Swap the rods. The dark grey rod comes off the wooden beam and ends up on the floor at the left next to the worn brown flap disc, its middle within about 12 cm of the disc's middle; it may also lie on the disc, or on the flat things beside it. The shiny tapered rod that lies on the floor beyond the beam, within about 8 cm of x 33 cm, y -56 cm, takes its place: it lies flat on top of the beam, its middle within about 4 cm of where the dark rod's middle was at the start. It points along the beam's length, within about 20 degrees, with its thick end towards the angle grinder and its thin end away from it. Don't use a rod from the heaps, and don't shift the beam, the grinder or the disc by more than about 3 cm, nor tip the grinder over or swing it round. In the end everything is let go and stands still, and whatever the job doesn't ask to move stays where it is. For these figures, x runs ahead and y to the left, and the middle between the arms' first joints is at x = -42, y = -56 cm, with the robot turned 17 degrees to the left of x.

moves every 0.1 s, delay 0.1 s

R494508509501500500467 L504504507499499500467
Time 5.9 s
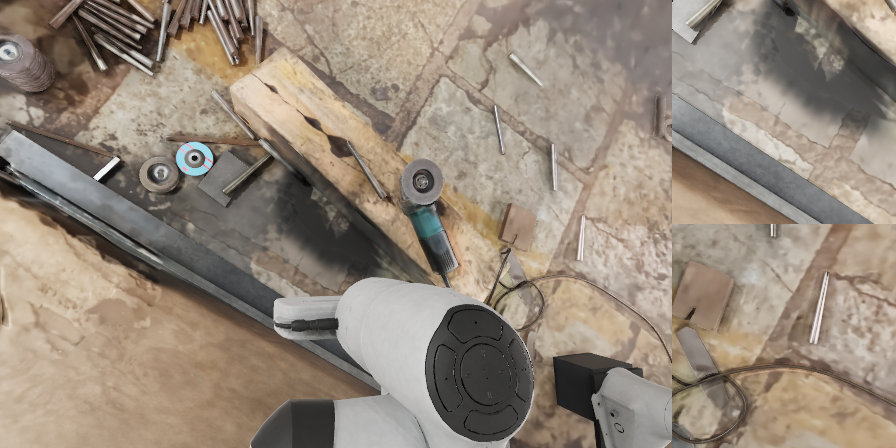C573 R747615239498600499600502499079e749529127 L537616234500600500600500500078e537530121

R488517519502499500468 L508508515499497500467
R483524526502499500485 L511511522499496500483
R484523526502500500506 L511510522498497500500
R485519525503500500500 L510509520498497500506
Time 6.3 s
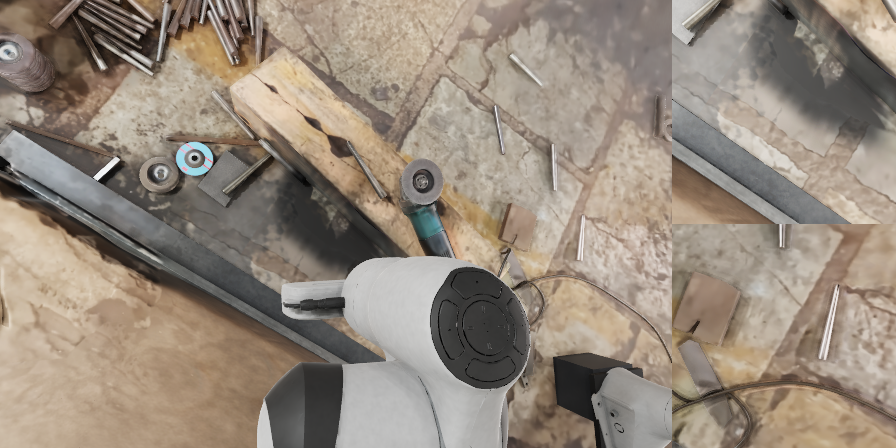C573 R741623248498600502600502500046e749526137 L540620241500600498600500504046e537527129

R484520524503499500500 L511509521498496500500
R484522524503499500500 L511510521499496500500
R485521525503500500500 L511510521499496499500
R485521524503500500500 L511509520499496499500
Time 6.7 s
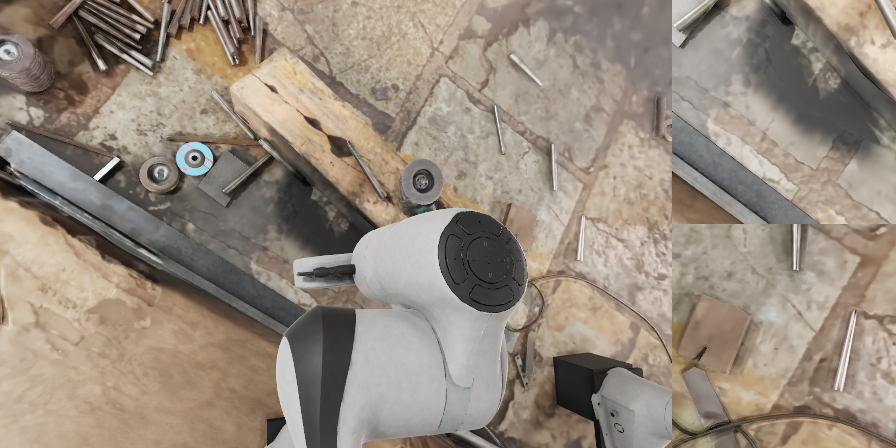C573 R735632257499600506600501502046e747524151 L544624249501600496600500509046e538524142

R484521524503499500500 L511510521498496500500
R484521525503499500500 L511510521498496500500
R485521525503499500500 L511510521498496500500
R485521525503499500500 L510510520498496500500
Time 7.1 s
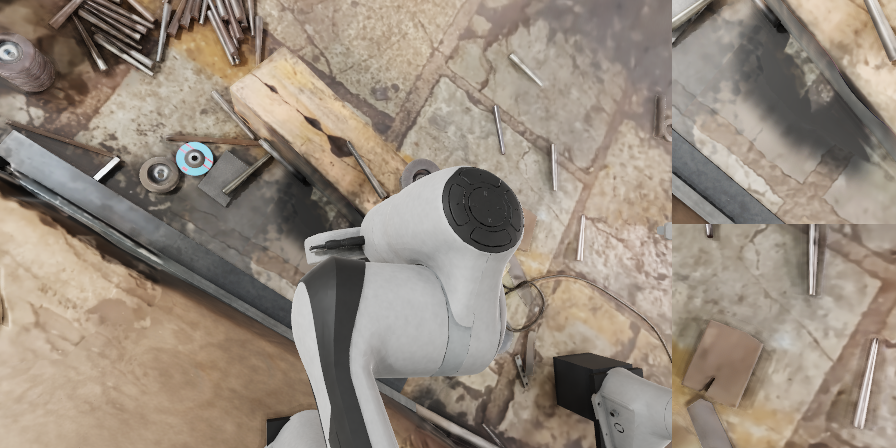C573 R729640267498599510600501503046e745524166 L548628257501600493599500515046e538523154

R485521525504499500500 L511509521498496499500
R485521525504499500500 L511509521498495499500
R484521524503500500500 L511510521498495499500
R484522524503500500500 L511510520498496500500
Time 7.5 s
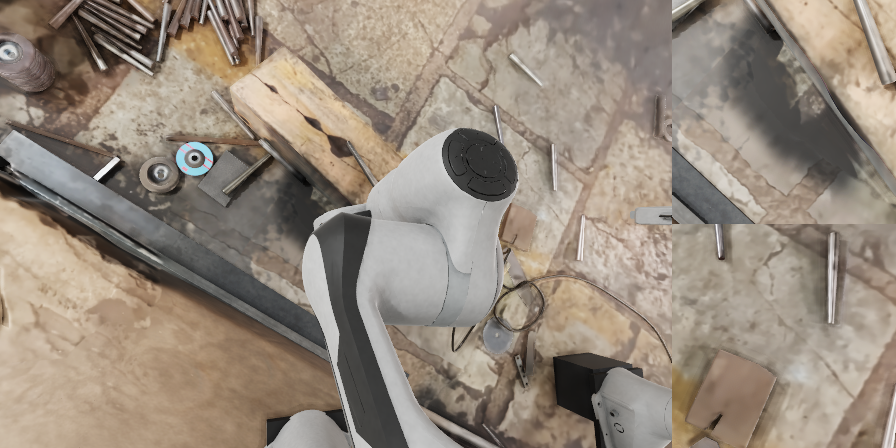C573 R723649277498599515600502505046e744527181 L553632265503599490598500522046e539524165

R485521525503499499500 L511510521498496500500
R485522525504499500500 L510510521498496500500
R485521525504499500500 L510510521498495500500
R485521525504499500500 L510510520498495499500
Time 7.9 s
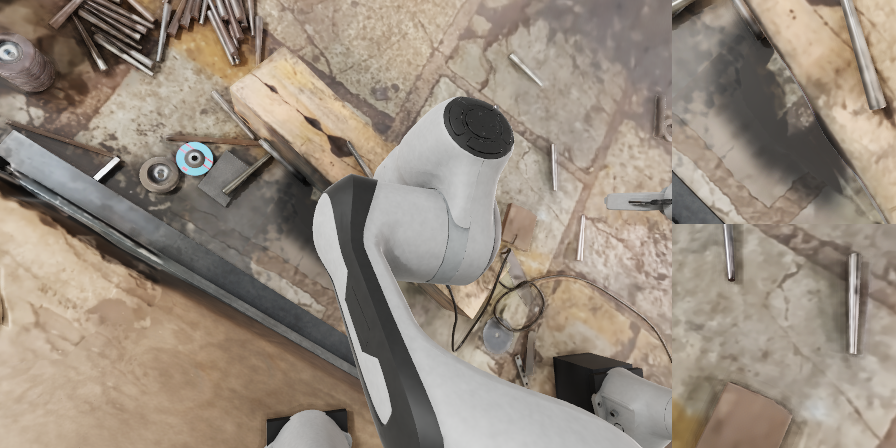C573 R716658286497598520600501506046e741533195 L557637273504599488596500528046e539527176

R486521524503499499500 L511509520498496499500
R486521525503499500500 L511509520498496499500
R485522525503499500500 L511509521498496500500
R485522525504499500500 L511510520497495500500
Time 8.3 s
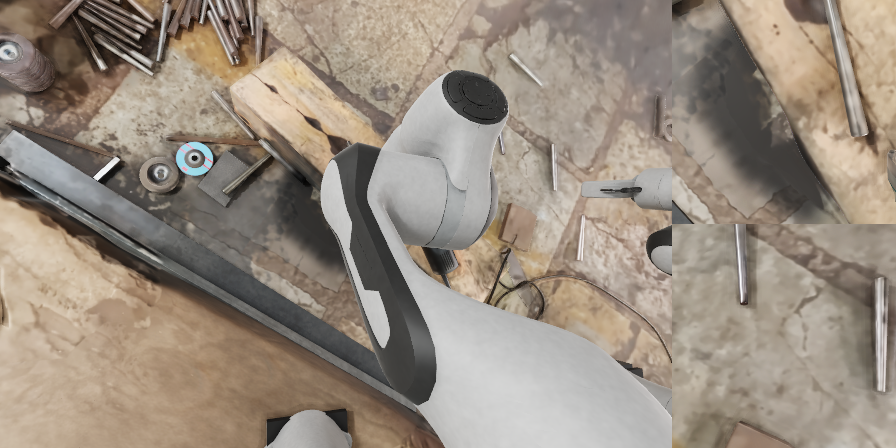C573 R710666296497597524600501508046e737540206 L561641281506599486594500534046e540530186

R485522525504500500500 L510510520497495499500
R485521525504500500500 L510510520498496499500
R486521525503499500500 L510509520498496499500
R485521525503499500500 L510508517498496499500
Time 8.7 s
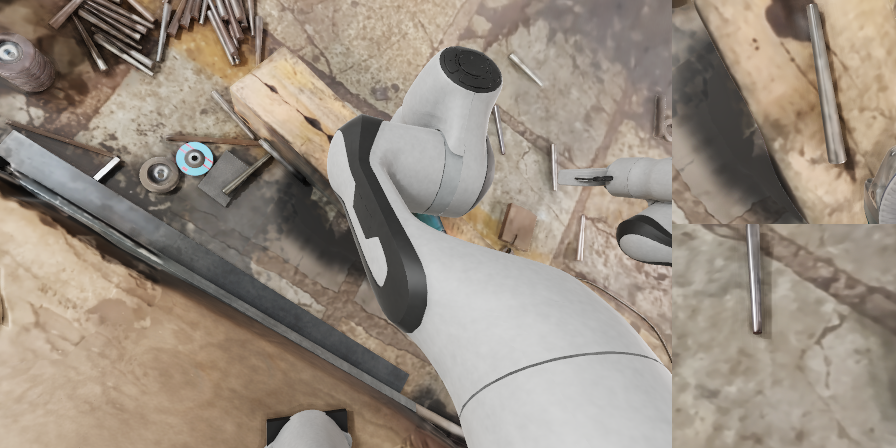C573 R704675306497596528600501509046e732550215 L565645288507598483592500540046e541535195

R485522525503499500500 L509507516498496499500
R486521525504499500500 L506506512498496499500
R487519522503499500500 L505504510498496499500
R491512515 L503502507499497500500
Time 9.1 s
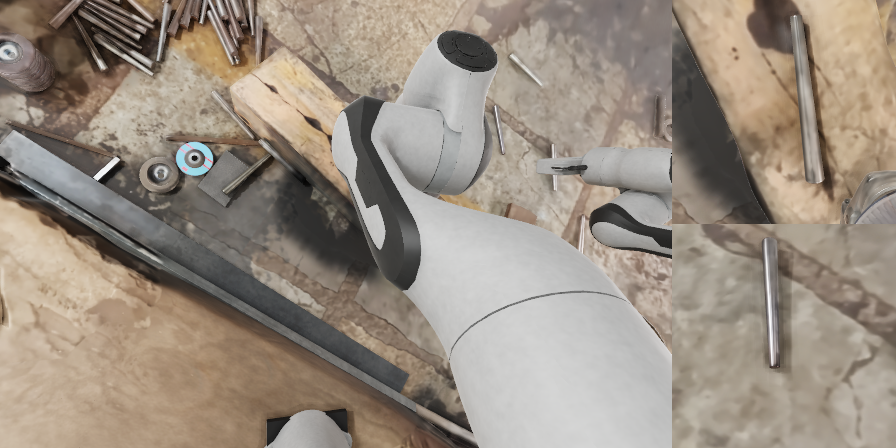C573 R698684315496594532599501511046e728559222 L568648294510598481589500545046e541539200

R493509512502500500500 L503502505499498500500
R494508511502500500500 L503502504499497500500
R494510510502500500500 L502503505498497499500
R495509509502499500500 L502502505
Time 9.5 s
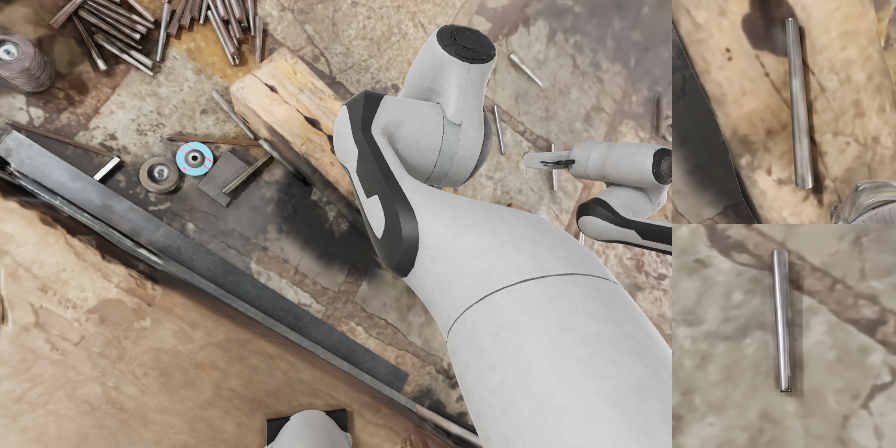C573 R695688319495594534599501512046e726565225 L569648295511597480588500548046e542540202

R496506508503499500500 L502502504499498499500
R496505507 L502501503499497500500
R498504504 L501501502
R498503504502500500500 L501501503499498499500
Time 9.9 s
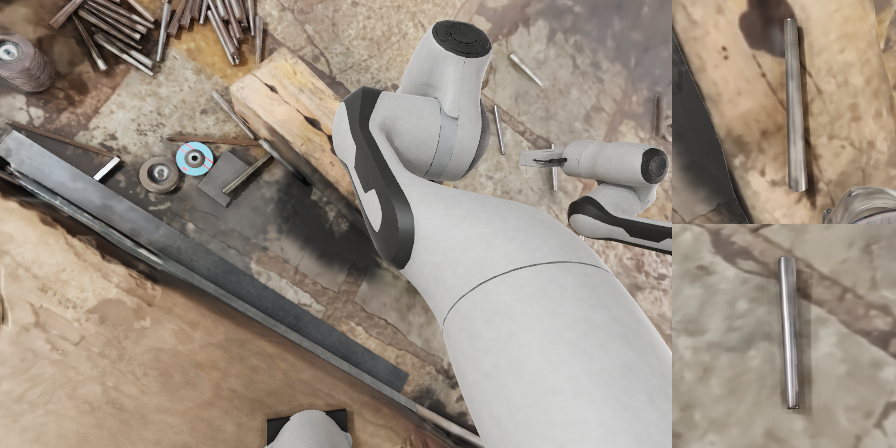C573 R694689321495593537599500513046e724568226 L570649296512597479586500551046e542541204

R498503504 L501502503499497499500
R497505505503499500500 L502502503498497499500
R497505505503499500500 L502502504498497499500
R499503504 L502500503
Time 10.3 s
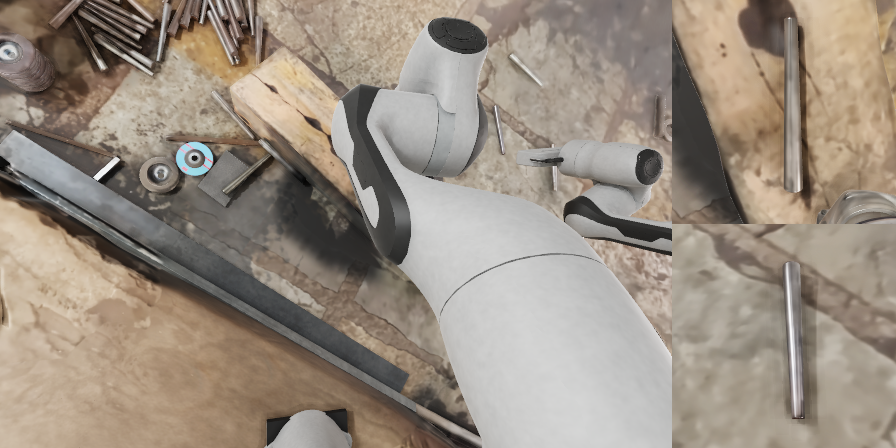C573 R693691323494592540599500514046e723570227 L570649297514597478584500554046e542542205

R499502501 L500501501
hold
hold
hold
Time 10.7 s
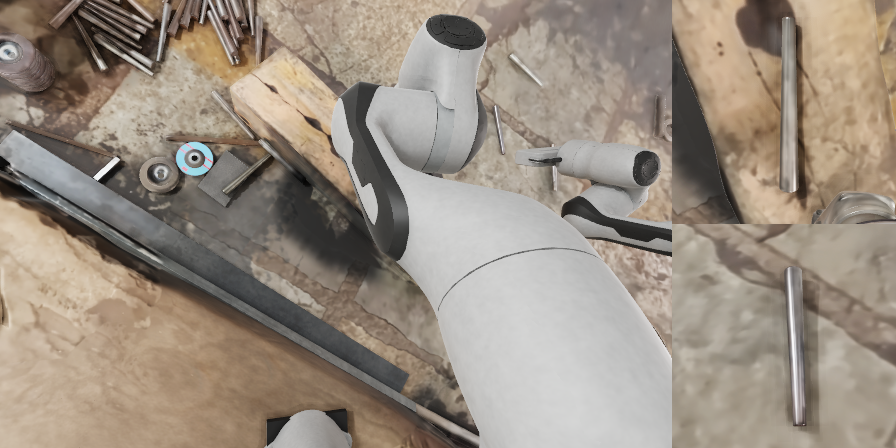C573 R693691323494591540599500514046e722571227 L570650298514596478584500555046e542543206

hold
hold
R501510507502500500500 L499512503
R502520514504500501500 L498525506
R501529519506499501500 L497535509
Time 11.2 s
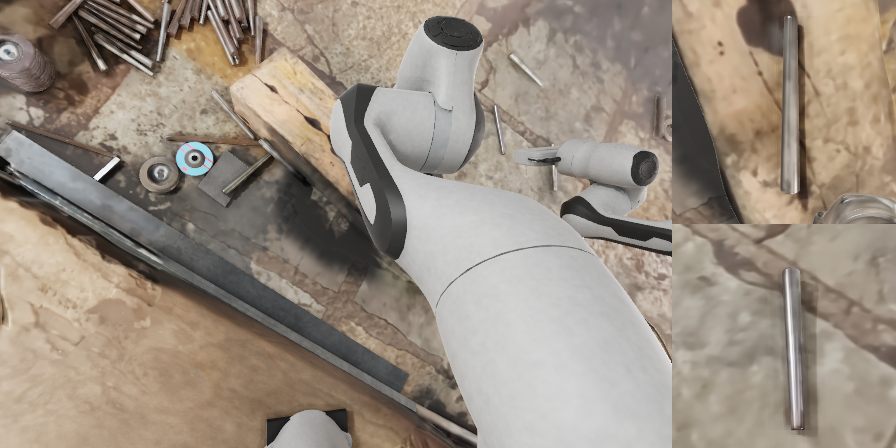C573 R693694326494590542599500514046e722575228 L570654298515596477584500555046e542545208

R501529519506499501500 L497535510
R500526519507500501500 L498531509
R500525519507500501500 L498532508
R500525517506499501500 L499532505
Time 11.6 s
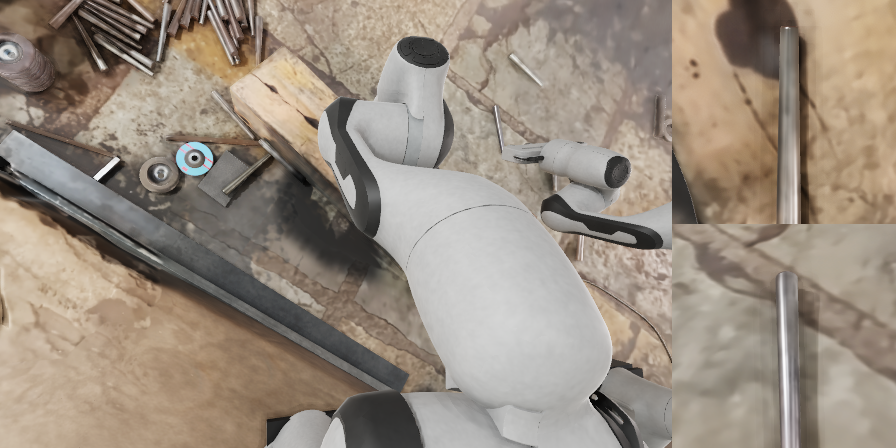C573 R694706333493586551599500515046e720589232 L569668301515596477584500555046e542552214

R500520515505500501500 L500528504
R501512511504500501500 L501517503
R500509508 L501513503
R499509506502500500500 L500512501
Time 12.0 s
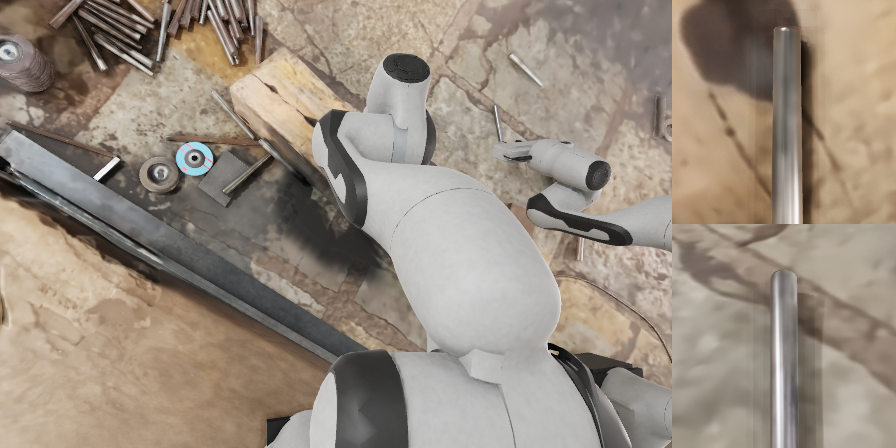C573 R694713337491583555599500516046e719600233 L569677302515596477584500555046e542557219

R500508507 L500513501
R500508505 L501511500
R500506504 L502507500
R500505504 L502506500
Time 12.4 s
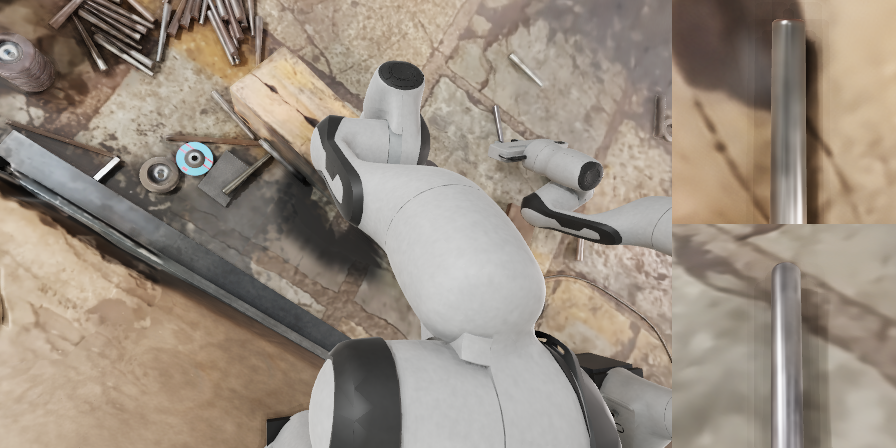C573 R693716339492582556599499516046e719605233 L569681301515596477584500555046e542559220

R500505504 L501507500
R500505504 L500507500
R500504503 L501506500
R501503503 L501505500
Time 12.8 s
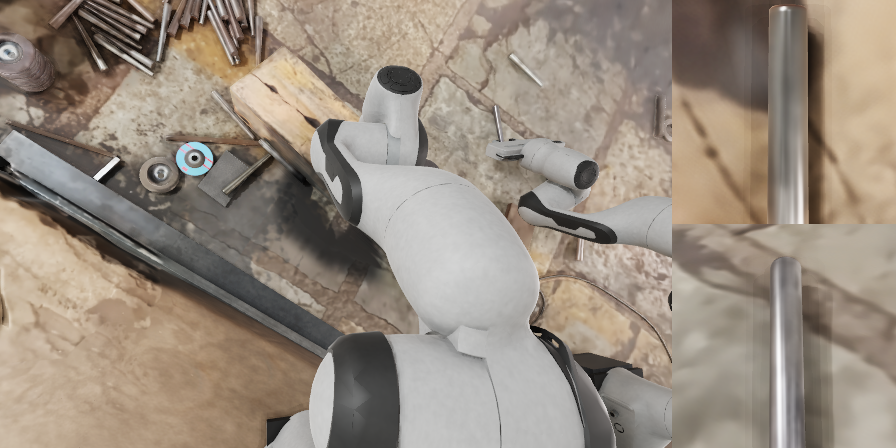C573 R693718340492582556599499515046e719607233 L569684301515596477584500555046e543560221

R500502501 L501503500
hold
hold
hold
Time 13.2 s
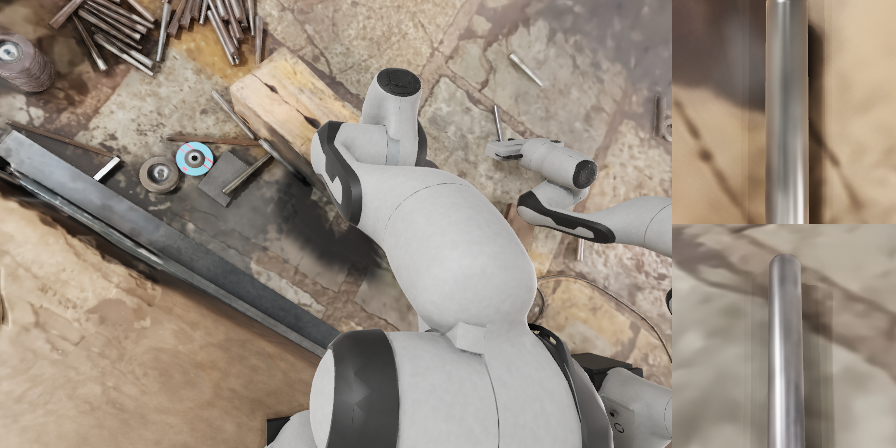C573 R693718340492582556599499516046e720608234 L569685301515596478584500555046e543561221

R501500501500500501460 L500499501501500501460
R500499501500500501460 L500499500501500501460
R500499500501500500471 L500499500500500500470
R500500500501500500488 L500500500500500500485
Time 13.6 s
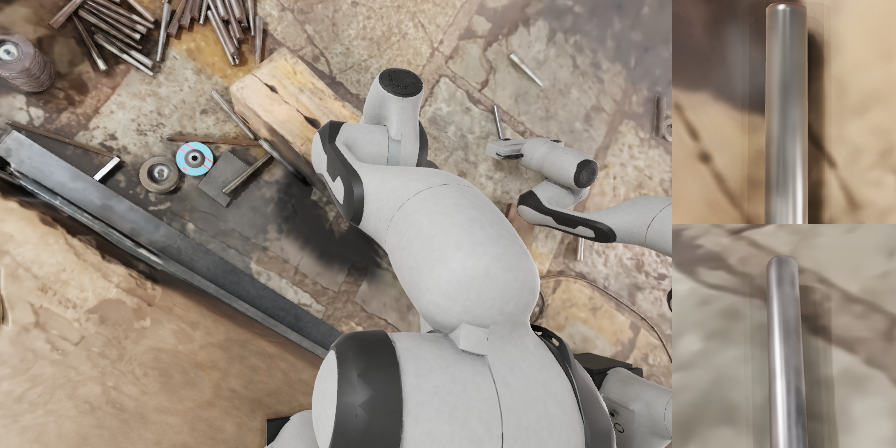C573 R693718341491582556599500516013e720608234 L569685301514597478584500555014e543560221

R500500500500500500488 L500499501500500500485
R500500500500500500488 L500499501500500500485
R500489500 L499492501
R499479499 L498484502
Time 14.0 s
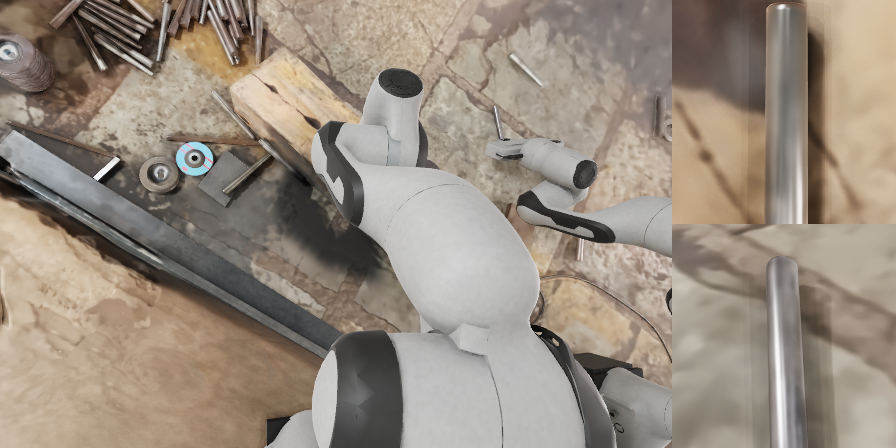C573 R693718341491582556599500516013e719606233 L569684301514597478584500555015e543559220

R494465496 L493474503
R490461493 L489471503
R485461489 L483470502
R484461488 L481470502
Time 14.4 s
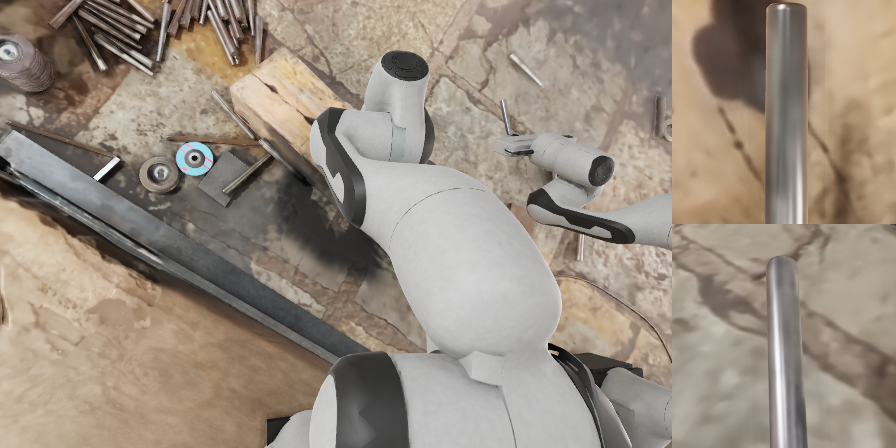C573 R689703339491582557599500516013e717595232 L565673303514597478584500555015e542555217

R491477492 L488482501
R499492497 L496495499
R504503501 L502504498
R502501502 L501502500
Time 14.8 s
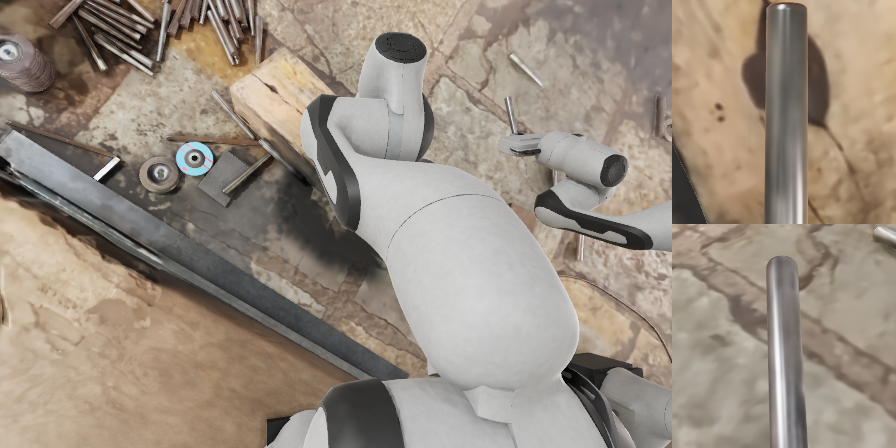C573 R687698337492582556599499515013e714587229 L562669303514596478584500555015e540553215

R498498501
R499498501
R501499500
hold
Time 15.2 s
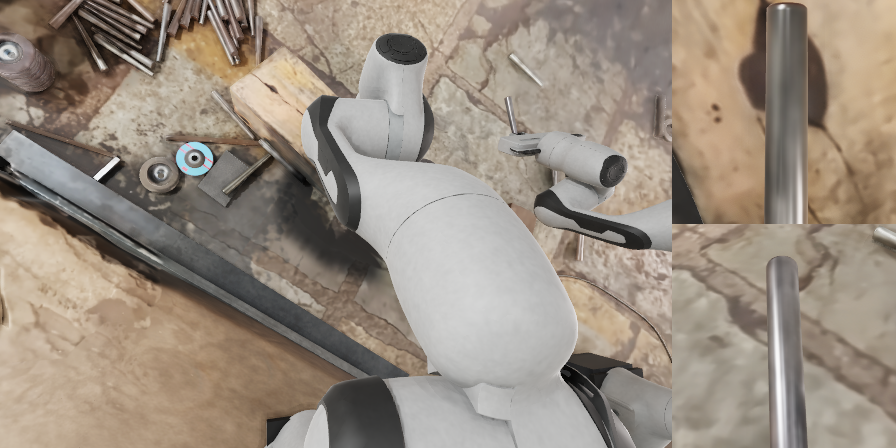C573 R687697337491582557599500516013e715588230 L562668303514597478584500555015e540553215

hold
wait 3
R496495498500496500490 L488501497500497500490
R493489496500492500490 L475501494500495500490
R490482494500490501490 L465502492500494499490
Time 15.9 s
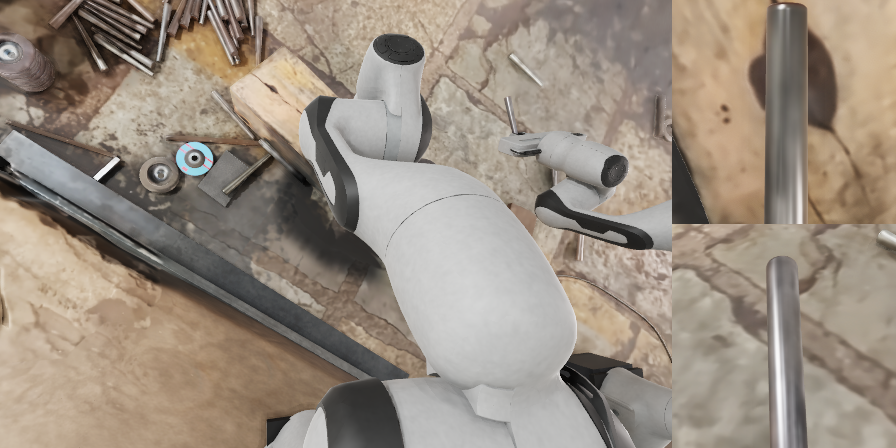C573 R685695336489582556598499521013e716585230 L557669302514597478582501558015e539552215

R491480493500490501490 L466502492501494499490
R487478491500489501490 L470503492501494499490
R485477489499489501490 L470503492501494500490
R486475490499489501490 L468502492500493500490
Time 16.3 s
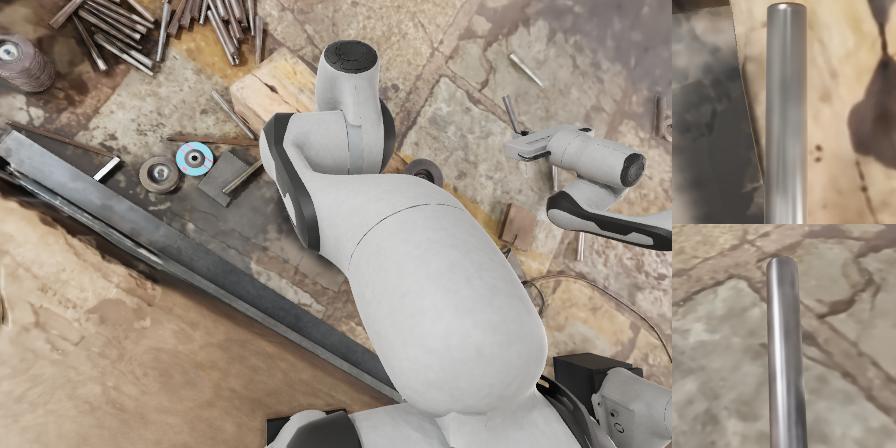C573 R680686333480582554593499536013e722578230 L543669299517597480576501565015e534549213

R487476491499489500490 L467502493500493499490
R486477491500488500490 L469503493501493499490
R485478490500489501490 L468504493501493500490
R486478490499489501490 L469506492501493500490
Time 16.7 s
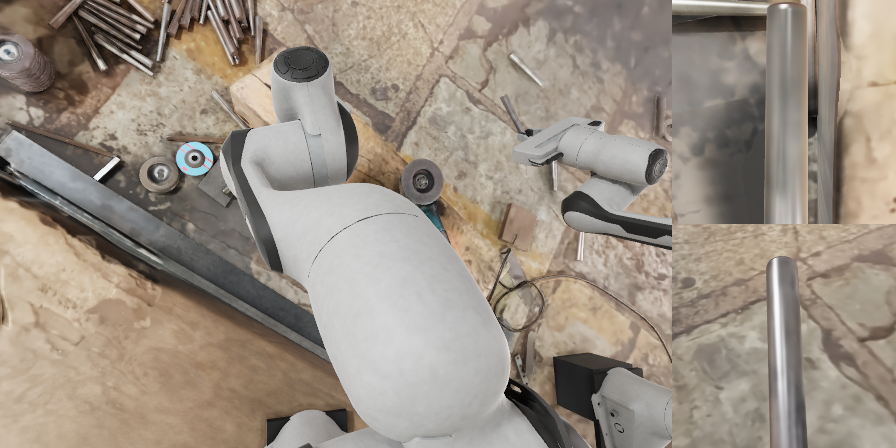C573 R673676329471582550586499551013e730571229 L529671296518597482568501573015e529548211

R487479490499489500490 L469507493500493499490
R486479490499489500490 L469508494501493499490
R485480490500489501490 L469510494501493500490
R486482490500489501490 L470512494501492500490
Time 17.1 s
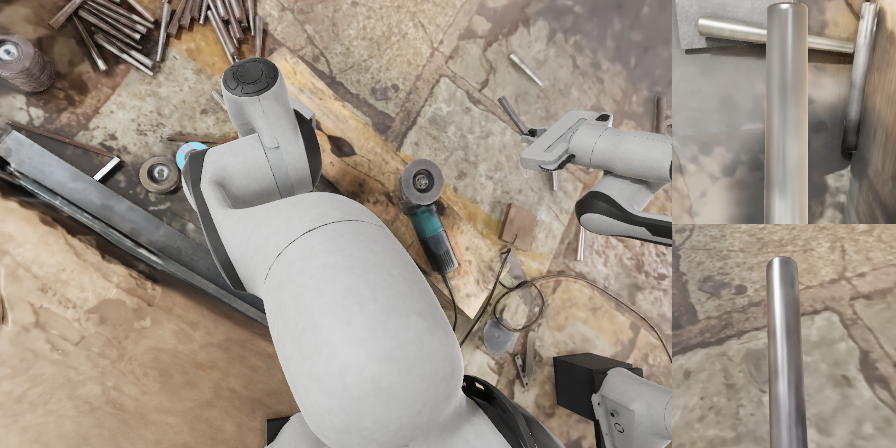C573 R667667325464582544576499565013e738566228 L516673293521597484560500580015e525549211

R488484492500489501490 L470513493500492500490
R489487493499489500490 L470514494500492500490
R489488494499489501490 L471515495501493500490
R489490494499489501490 L472517496501493499490
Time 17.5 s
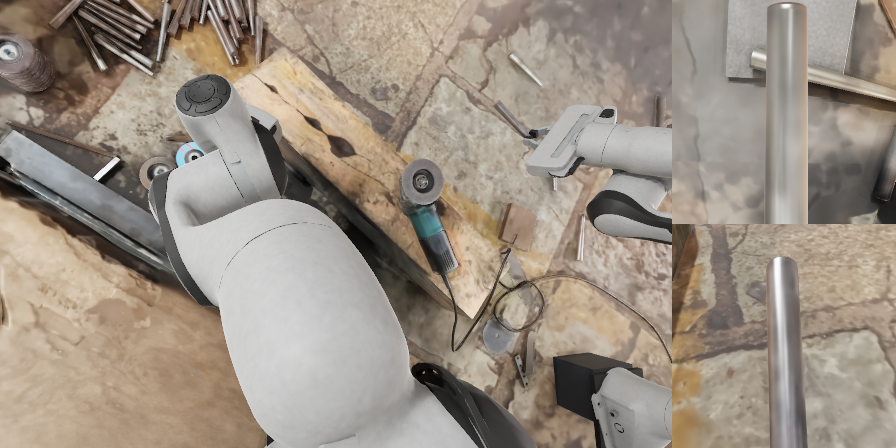C573 R662661321457582537565499576013e745565229 L503679289522597486550501587015e520551212

R489490494500488501490 L471518496501492499490
R489490494500488501490 L471518496500492500490
R488489495500489501490 L472518496500493500490
R489491495499489501490 L474519496500493500490
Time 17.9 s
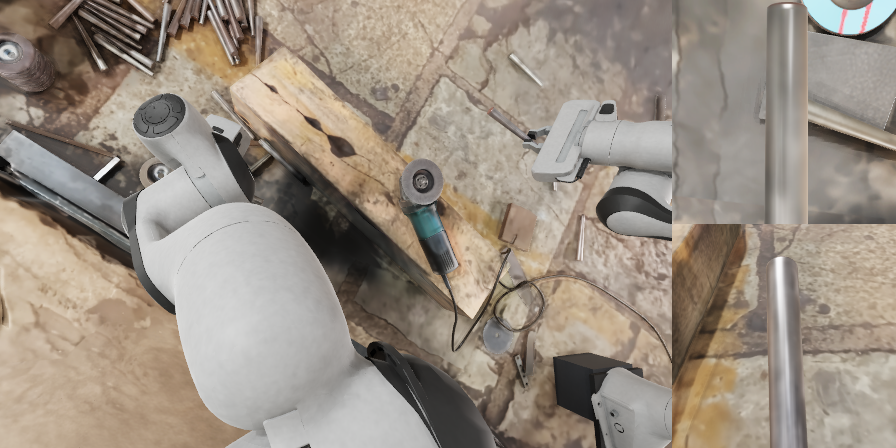C573 R658658318451582529550499586013e751567230 L491686287524596489540501592015e515555214

R488491494499489501490 L472520496501493500490
R489492495500489501490 L472521495501493500490
R490494496500490501490 L473521496501494500490
R491495496499490501490 L474522497501494500490
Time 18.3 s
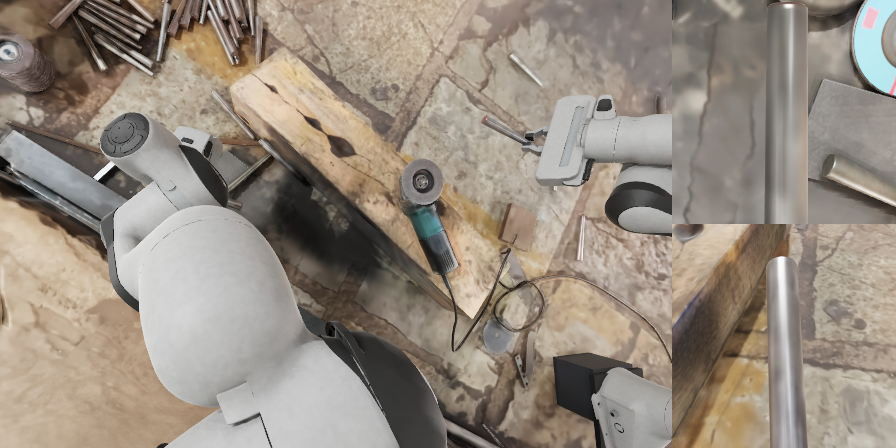C573 R653655315447582521536499593013e755570231 L479694284524597492530501595015e510561216

R492495497499489501490 L474522497501494500490
R494495498500489501490 L475524497500494499490
R494496498500489501490 L476525497500494500490
R494497498499489501490 L481527498501496500490
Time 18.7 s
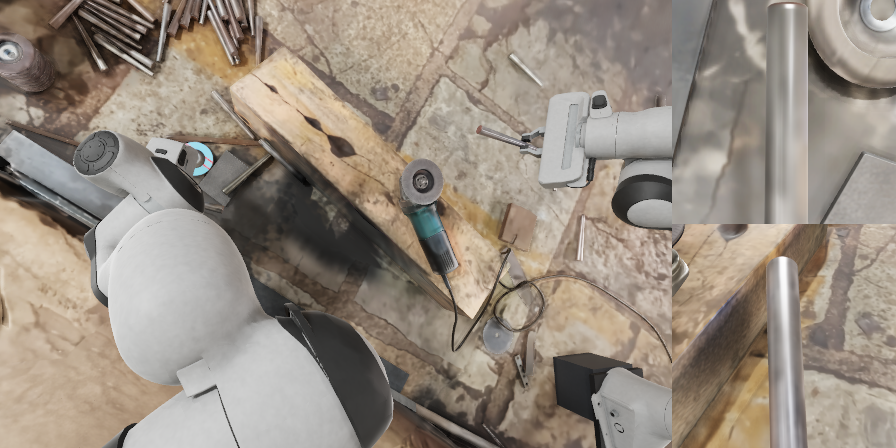C573 R650654313445583512520499598013e757573232 L469703282525596494521501598015e504568218

R495496500499491501490 L487524499
R498496501499494501490 L492518500
R497497500499493501490 L495514502
R497497499499492502490 L497513502
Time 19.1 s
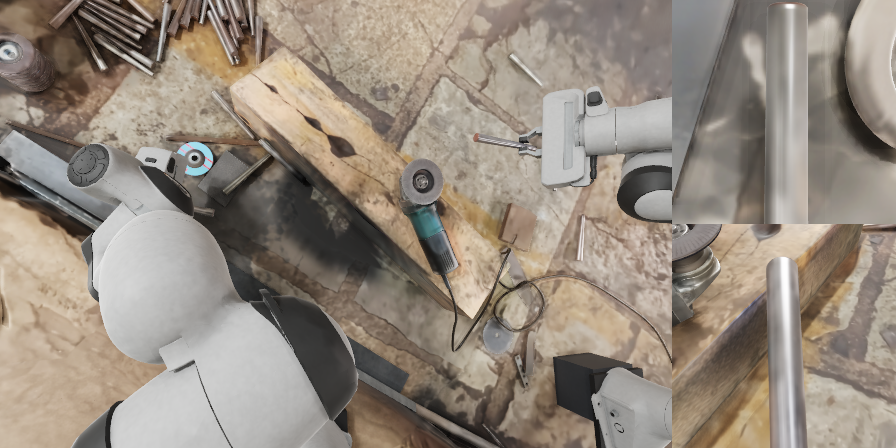C573 R648654312444583505507499600013e758576233 L465711281525597495520500598015e501575220

R498497501499494502490 L499513501
R499497501500494501490 L499512501
R498497500500493501490 L500509501
R497496501499493501490 L500508502
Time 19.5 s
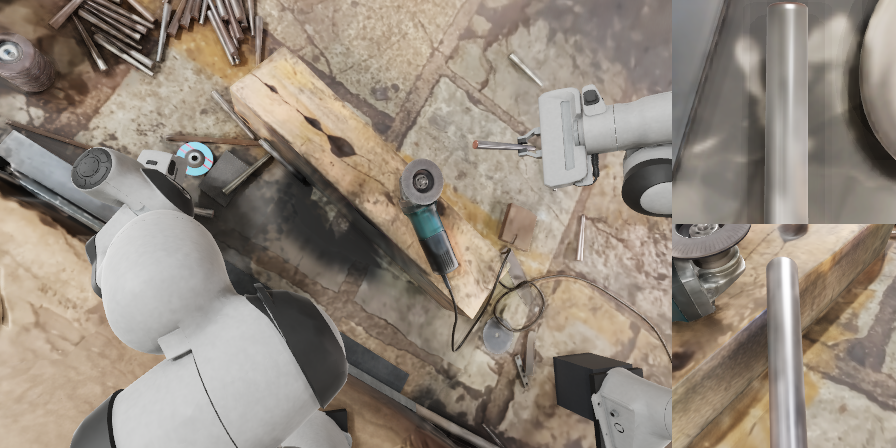C573 R648653311444583499497499600013e758579234 L464715281525597494520501598015e500579221

R498498501499492501490 L500508501
R498497501499490501490 L499508501
R497497501499490501490 L499507501
R498497501499491501490 L500506502
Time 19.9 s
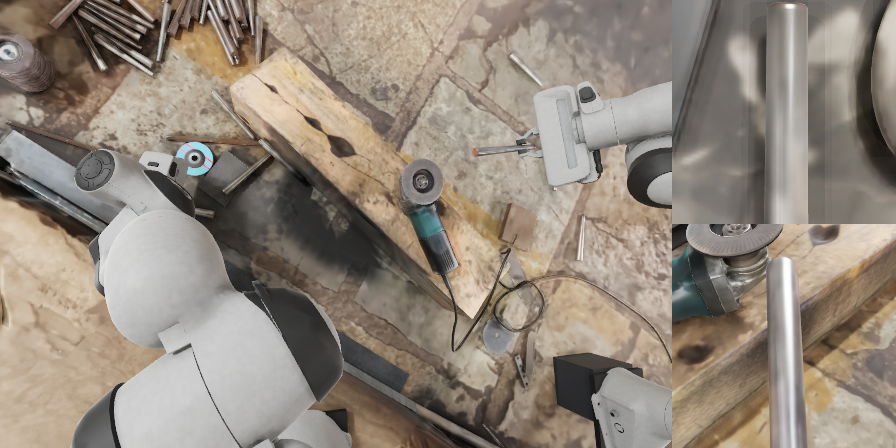C573 R647653310444583490483500599013e758581235 L464718281525597494520501598015e499580222

R498498501500495501490 L500503502
R499498502 L500502501
R500498502
R500498502
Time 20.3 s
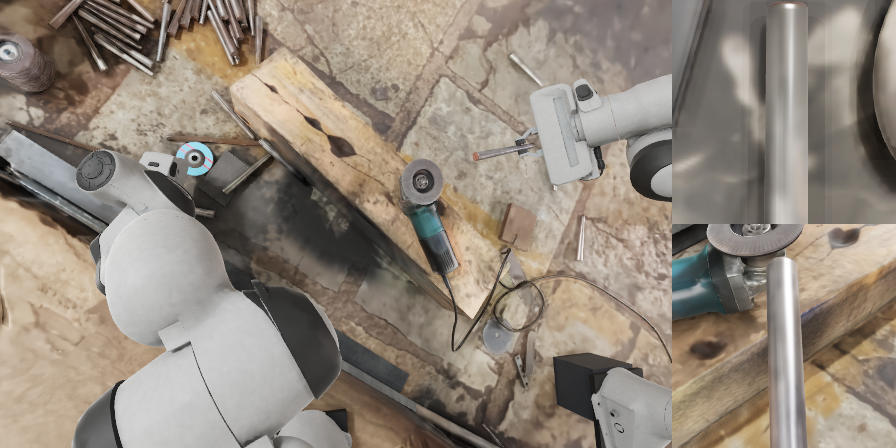C573 R647652310445583488479500598013e757582235 L464719281525597495519500598015e499581222

R500498502
R500498502
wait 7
L500500500500499500525
L500499500500499500525
L500499500500500500524
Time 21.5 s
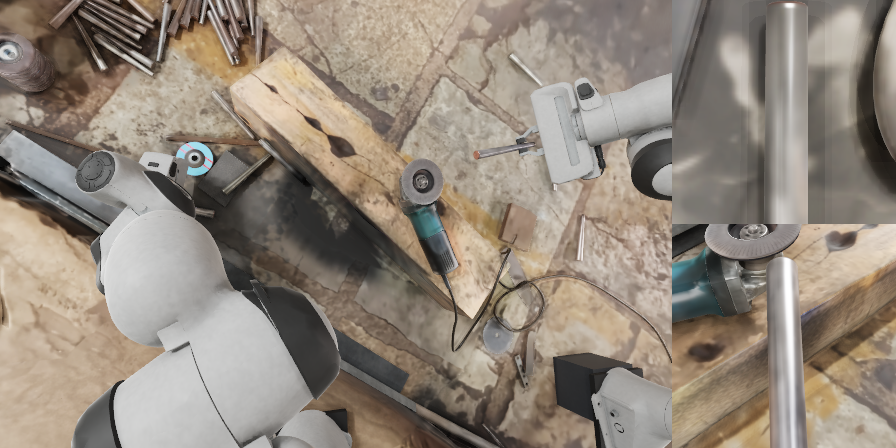C573 R647652311444582488479500598013e757583235 L464719281525597495519500598036e499581222

L500498500
L501484500
L503470500
L514455500499504500500
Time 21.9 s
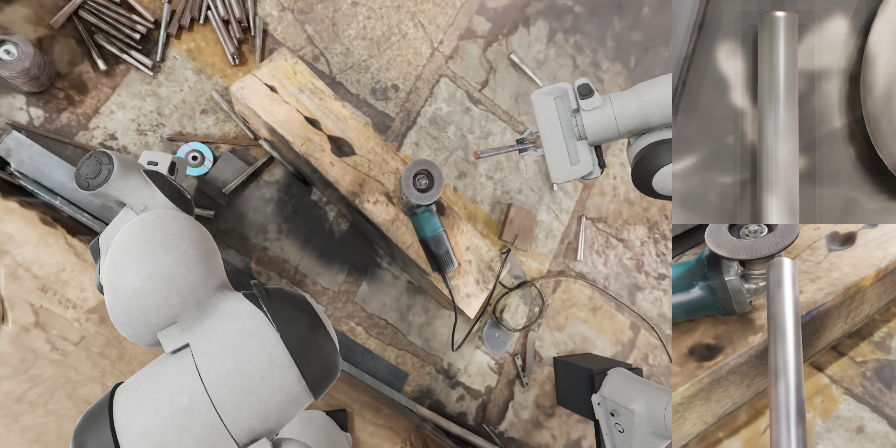C573 R647652311444582488479500598013e757583235 L464714282526597496519499598040e501577221

L525451499498509501500
L535454501499512501500
L536455501499513501500
L536457500499514501500
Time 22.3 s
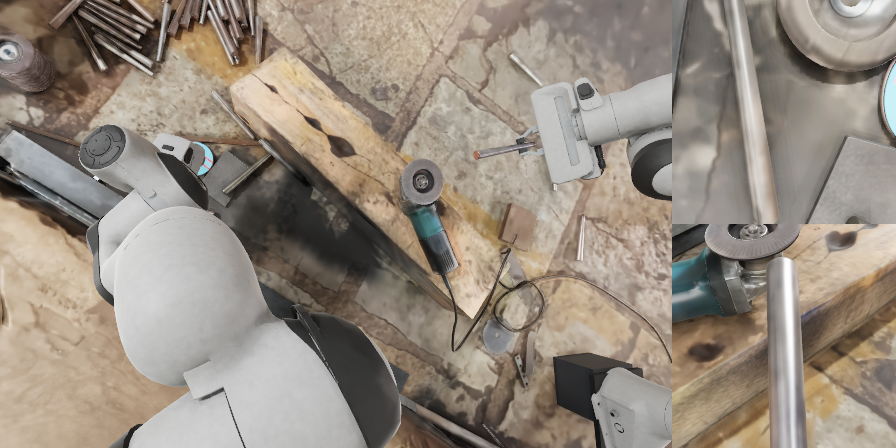C573 R647652311444582488479500598013e757583235 L477695284524597492535499594040e509562216

L537458501499515501500
L539458502500515501500
L538458502500515501500
L536458500500515501500
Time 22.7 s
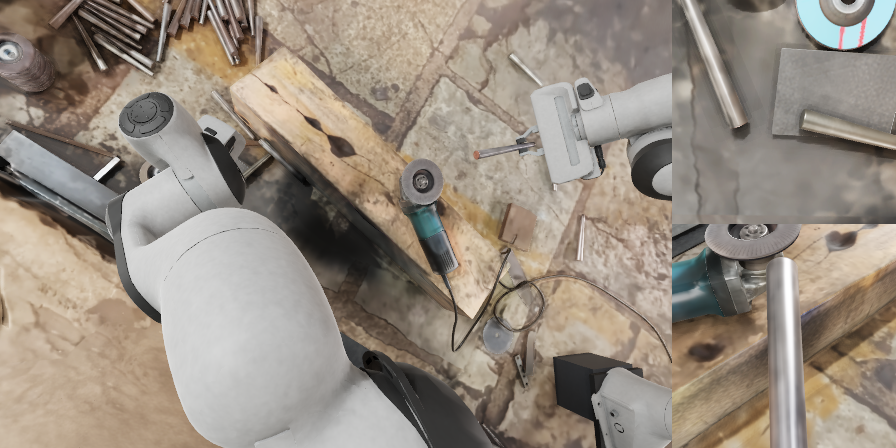C573 R647652311444582488479500598013e757583235 L493677286520597488556499583040e518550210

L537458501499516501500
L538459501499516501500
L537459502500516501500
L536460501500517501500
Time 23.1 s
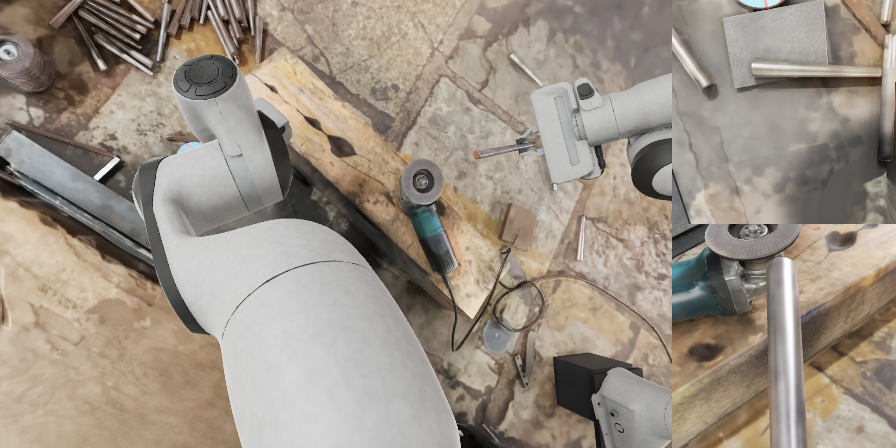C573 R647652311444582488479500598013e757583235 L508660289516597484574499567040e525541203

L535461501500517501500
L531468501500517501500
L527475501500518501500
L525481501500518501500
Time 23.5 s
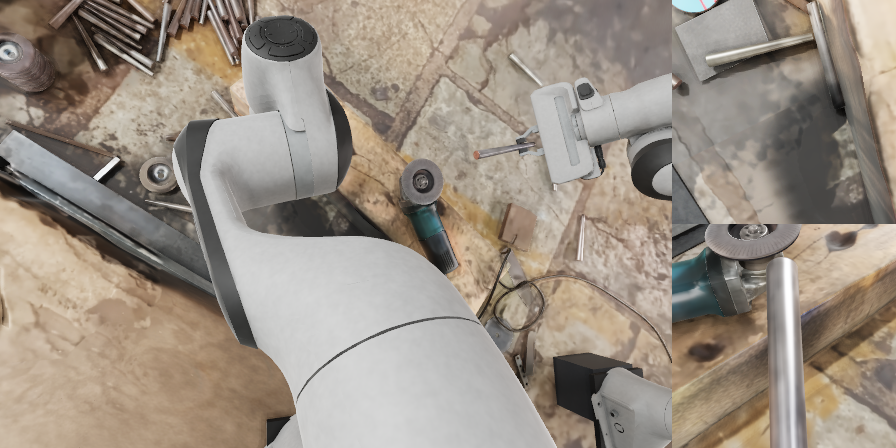C573 R647652311444582488479500598013e757583235 L522647290510598482589499545040e530536197

L528482502500518501500
L531484502500518501500
L531487501500518501500
L531490502501518501500
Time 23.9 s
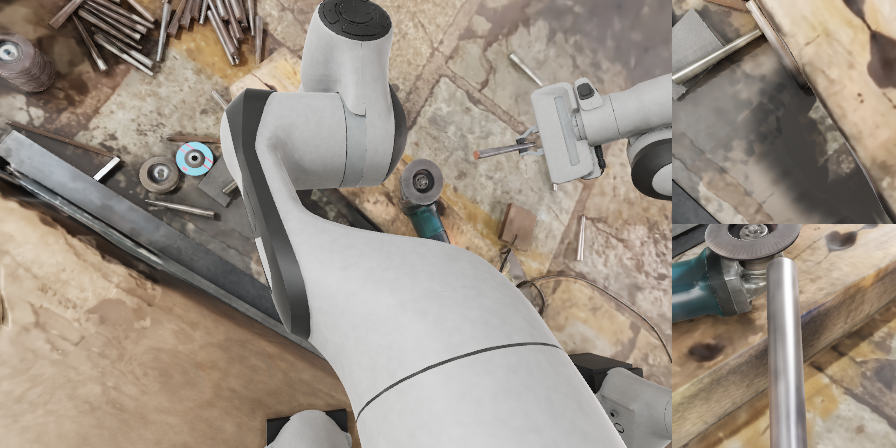C573 R647652311444582488479500598013e757583235 L535640292504598481598499518040e534535195

L532492502501518501500
L532495503500518501500
L533498503500518501500
L533499504500518500500
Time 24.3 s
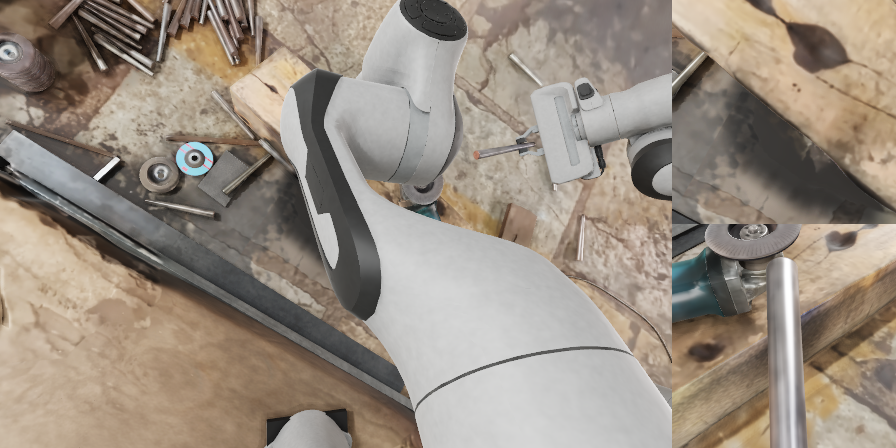C573 R647652311444582488479500598013e757583235 L549638294499598482600500491040e537535195

L533500504501518500500
L532499504501518501500
L532500504501517501500
L533500504501517500500
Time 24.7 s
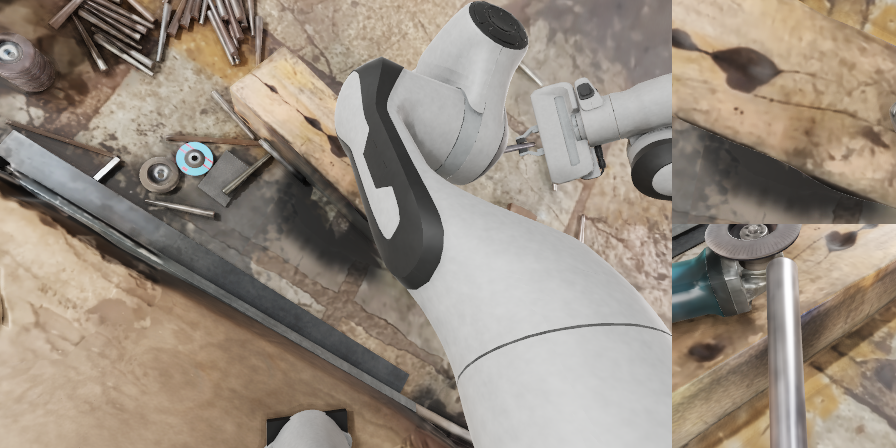C573 R647652311444582488479500598013e757583235 L564638296495599485593500464040e541537198

L532500505500518500500
L532500505500518500500
L533500504500517501500
L533499504501517501500
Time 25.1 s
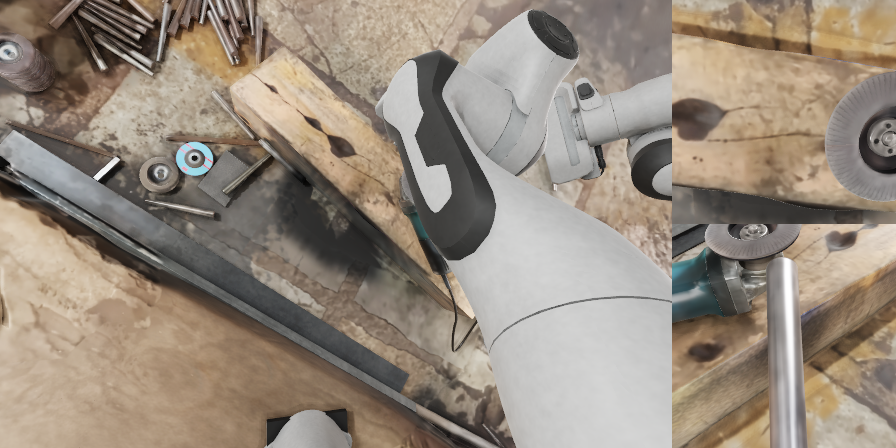C573 R647652311444582488479500598013e757583235 L578638298492599488580499440040e544539201

L532499504501517500500
L532499505500516500500
L532500505500516500500
L533500505500516500500
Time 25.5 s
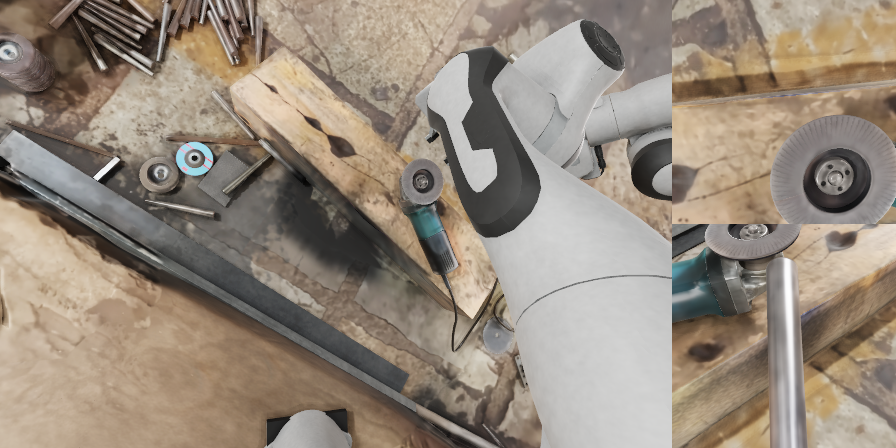C573 R647652311444582488479500598013e757583235 L593638301491599492562499422040e548543204

L533499504500515500500
L532500505500515501500
L533501505501515501500
L533505505500514500500
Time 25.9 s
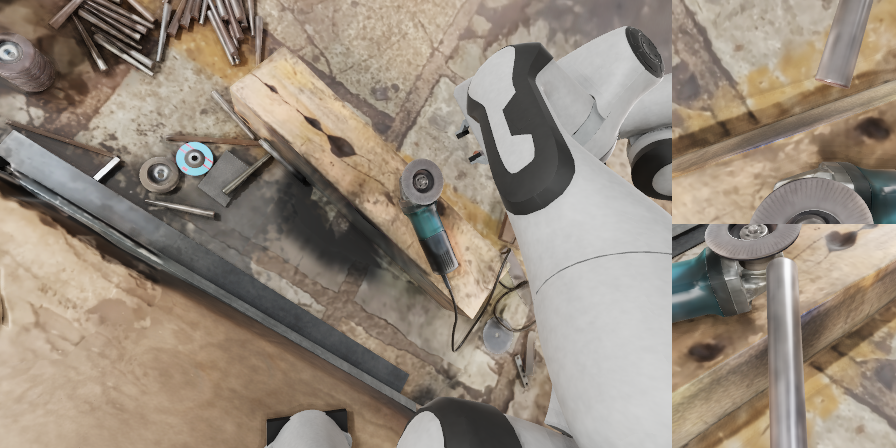C573 R647652311444582488479500598013e757583235 L607639303490599495543500410040e553548209

L531507505500513500500
L530510506500513500500
L531512505500513501500
L528514504500508501500
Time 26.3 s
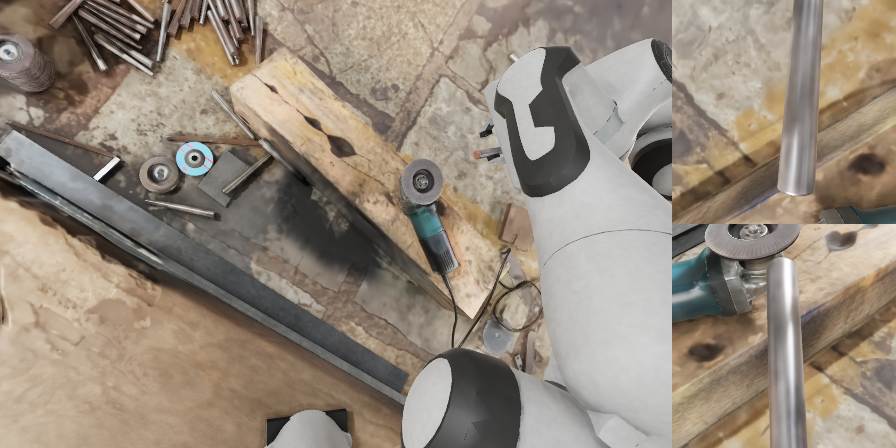C573 R647652311444582488479500598013e757583235 L621643305491600497524500403040e558555213

L522514505
L514510504
L510509503
L509508502
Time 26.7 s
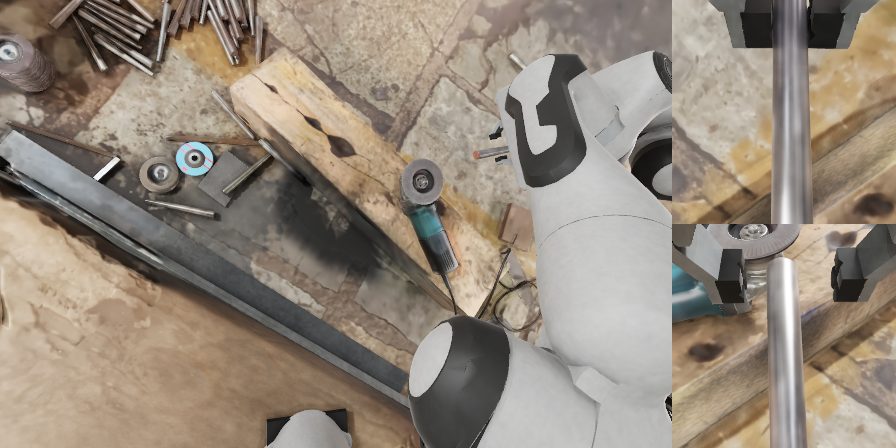C573 R647652311444582488479500598013e757583235 L628648307491600498521500402040e563562217

L508509501
L506507500
L504504500
L504503500
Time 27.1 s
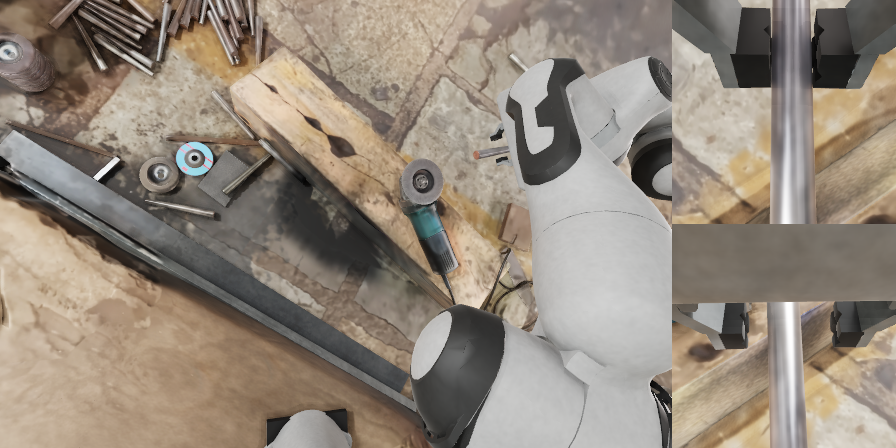C573 R647652311444582488479500598013e757583235 L631652307491600497521499402040e565565218

L503502500
L503503500
L502503500
L503503500
